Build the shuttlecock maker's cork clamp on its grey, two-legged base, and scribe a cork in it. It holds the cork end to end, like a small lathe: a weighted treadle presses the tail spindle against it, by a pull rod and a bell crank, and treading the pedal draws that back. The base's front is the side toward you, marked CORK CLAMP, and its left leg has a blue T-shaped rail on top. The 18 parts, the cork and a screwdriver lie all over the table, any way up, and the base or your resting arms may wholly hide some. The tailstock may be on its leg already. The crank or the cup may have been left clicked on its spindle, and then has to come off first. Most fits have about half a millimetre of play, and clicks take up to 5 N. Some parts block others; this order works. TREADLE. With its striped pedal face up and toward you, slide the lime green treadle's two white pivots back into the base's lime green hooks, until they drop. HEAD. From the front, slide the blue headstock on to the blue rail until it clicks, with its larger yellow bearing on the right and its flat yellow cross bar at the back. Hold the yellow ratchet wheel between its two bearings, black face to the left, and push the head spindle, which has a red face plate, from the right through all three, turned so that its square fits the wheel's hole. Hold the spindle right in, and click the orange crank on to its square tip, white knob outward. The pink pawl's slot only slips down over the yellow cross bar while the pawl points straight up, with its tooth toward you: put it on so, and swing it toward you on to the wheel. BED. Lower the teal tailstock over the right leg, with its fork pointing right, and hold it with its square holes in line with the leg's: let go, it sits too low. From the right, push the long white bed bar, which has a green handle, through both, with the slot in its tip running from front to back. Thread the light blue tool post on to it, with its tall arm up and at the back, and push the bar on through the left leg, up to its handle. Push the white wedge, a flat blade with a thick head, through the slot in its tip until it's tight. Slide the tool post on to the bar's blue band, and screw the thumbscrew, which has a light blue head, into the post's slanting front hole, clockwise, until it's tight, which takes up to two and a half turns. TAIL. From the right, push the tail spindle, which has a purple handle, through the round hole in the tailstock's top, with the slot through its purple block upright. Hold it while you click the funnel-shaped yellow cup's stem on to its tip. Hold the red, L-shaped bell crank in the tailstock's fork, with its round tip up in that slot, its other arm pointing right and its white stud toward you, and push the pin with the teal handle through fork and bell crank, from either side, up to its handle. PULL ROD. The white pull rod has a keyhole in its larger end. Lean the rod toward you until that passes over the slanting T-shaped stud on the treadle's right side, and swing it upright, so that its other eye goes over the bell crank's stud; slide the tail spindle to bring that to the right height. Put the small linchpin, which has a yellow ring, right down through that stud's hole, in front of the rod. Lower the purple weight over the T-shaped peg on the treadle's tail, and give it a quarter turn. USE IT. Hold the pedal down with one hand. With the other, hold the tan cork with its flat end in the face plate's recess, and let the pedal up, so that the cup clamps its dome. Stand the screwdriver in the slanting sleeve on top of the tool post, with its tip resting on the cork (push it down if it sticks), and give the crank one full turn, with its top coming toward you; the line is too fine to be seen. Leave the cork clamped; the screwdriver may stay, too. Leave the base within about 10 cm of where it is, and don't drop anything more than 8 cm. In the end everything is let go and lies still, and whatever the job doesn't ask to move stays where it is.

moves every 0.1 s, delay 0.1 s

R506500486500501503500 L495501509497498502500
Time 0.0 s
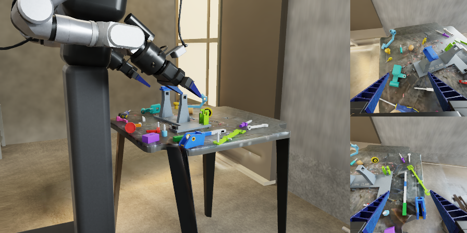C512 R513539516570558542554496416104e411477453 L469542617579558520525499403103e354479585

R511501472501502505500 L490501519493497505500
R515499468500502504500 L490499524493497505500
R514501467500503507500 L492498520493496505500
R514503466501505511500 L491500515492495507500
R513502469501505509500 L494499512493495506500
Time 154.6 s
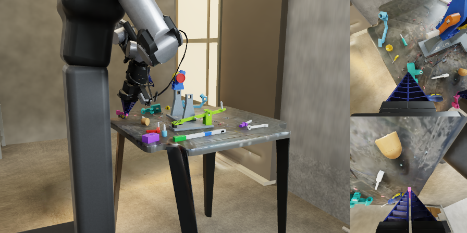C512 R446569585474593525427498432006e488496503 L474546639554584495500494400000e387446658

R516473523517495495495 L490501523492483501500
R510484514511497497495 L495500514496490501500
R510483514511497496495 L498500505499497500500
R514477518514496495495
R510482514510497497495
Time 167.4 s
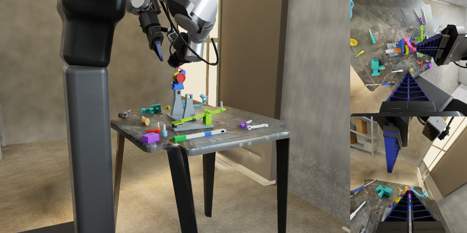C512 R501518610476526594584457533006e513470483 L485515612535585460517452414000e403441662

R497502499504501493495
R497503499505500488495
R496503499504500490495
R497503499504500491495
R497504499505500488495
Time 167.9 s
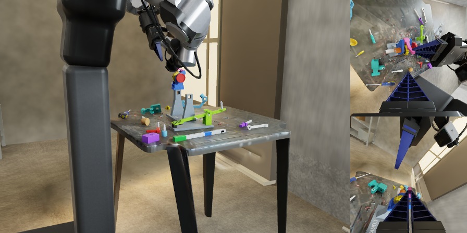C512 R500519610481523596574439529006e508477479 L485515612535585460517452414000e403441662

R497504499504501490495
R499501499502501496495
hold
R500500500500500500514
R500500500500500500507
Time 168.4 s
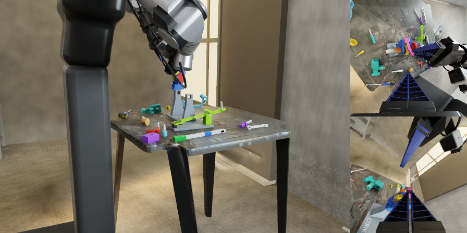C512 R499521609484520597567430526007e504482478 L485515612535585460517452414000e403441662

hold
hold
hold
hold
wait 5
R502497489 L503505488503500494519
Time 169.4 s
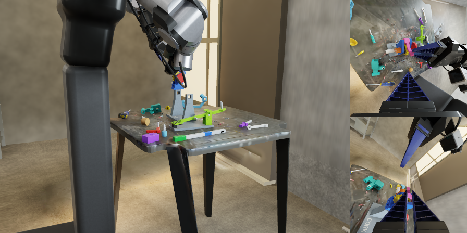C512 R499521609484520597567430526013e504481476 L485515612535585460517452414000e402442662

R504495477 L506511475505499489519
R505495469498502502504 L496521473506500487526
R504495467496505505500 L490527481507500485514
R500500465494508508507 L483532489507500486520
R496506465492510510505 L482532494506500487514
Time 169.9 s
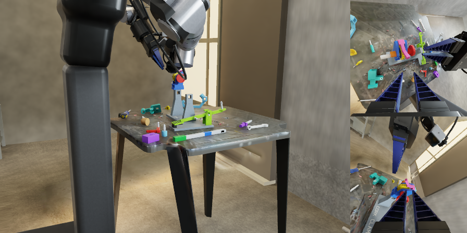C512 R502519596488524596571434525017e504476466 L487523605555578471509461409033e397447660

R494506476494507507500 L484523497504499492507
R494506477494507507500 L485523502504498492507
R495509471493510509500 L486527507507498489507
R495509474494508507500 L483527506505497493505
R494510475495508507508 L485525509505497493500
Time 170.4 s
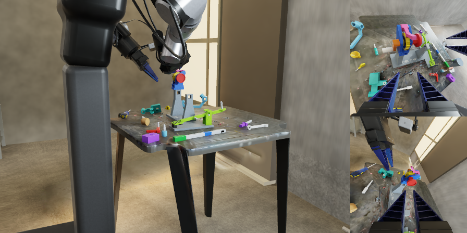C512 R500523581500535594583448519020e503468455 L480536606570568480503470405049e380461651

R495512471495510508508 L486528514507498490500
R494512473495509508505 L483529513506497492500
R495511474495509508500 L484528516507497493500
R495512472495511508500 L485528520508497491500
R494513473495510508500 L484529520507496492500
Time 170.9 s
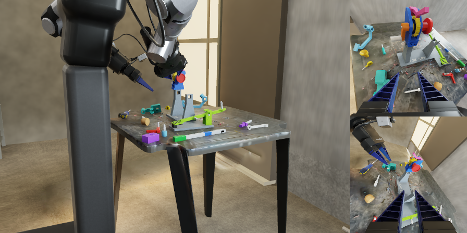C512 R498529567510543589592461508028e498465447 L474548612582556490501481402050e364471632

R494512474496510507505 L485528522507496493500
R496513473496511507505e477502482 L487527526508496492500
R494514473496511507500e476501483 L486527528508496492500
R496513473496511507500 L490524530507496493500
R496513473497511507500 L495521534507496494500
